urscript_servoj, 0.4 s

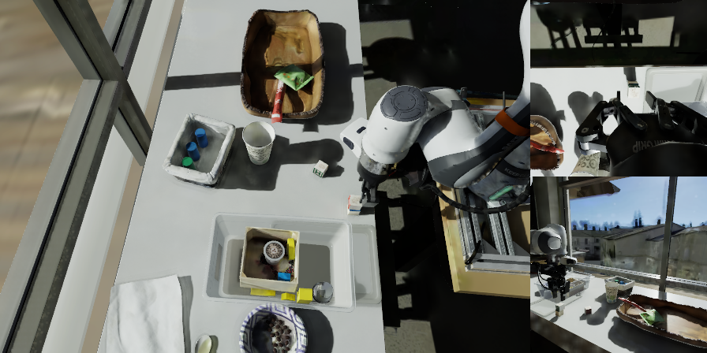R joints 6 -5 10 -161 0 155 16, 345 94 103, -5 -2 -100, 1 100 -2, 57. Camera 560 485 904, 3 -46 -89, -100 -7 0
servoj([0.0993, -0.0827, 0.1709, -2.8155, -0.0083, 2.6987, 0.2823])
rq_move(90)

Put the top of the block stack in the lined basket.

servoj([0.1086, -0.0899, 0.1827, -2.8174, 0.0203, 2.7344, 0.3164])
rq_move(89)
